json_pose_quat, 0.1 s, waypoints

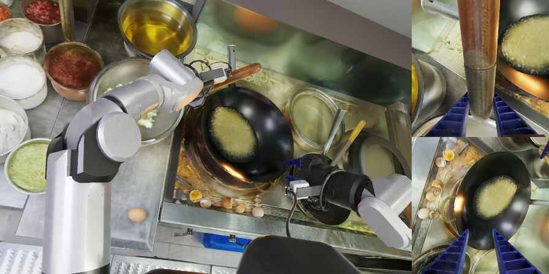R 385 -259 282, 38 32 -87, 80 36 48, 41. L 617 26 198, 47 -42 -78, -83 -52 -21, 36. Camera 112 224 963, 40 -28 -87, 10 -93 35
{"right": {"position": [0.385, -0.259, 0.282], "rotation": [0.077, 0.511, 0.820, 0.244], "gripper": 0.041}, "left": {"position": [0.617, 0.026, 0.198], "rotation": [0.065, 0.808, -0.486, 0.328], "gripper": 0.036}}

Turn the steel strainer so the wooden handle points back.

{"right": {"rotation": [0.077, 0.511, 0.821, 0.244]}, "left": {"position": [0.680, 0.067, 0.199], "rotation": [0.006, 0.864, -0.317, 0.390], "gripper": 0.000}}
